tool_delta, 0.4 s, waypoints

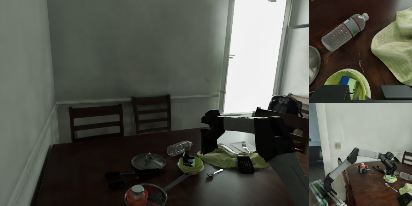R 262 467 957, -18 73 66, 98 20 5, 11. Camera 572, 1 22 98, 100 -3 0

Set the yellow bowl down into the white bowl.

R509500384503509500563
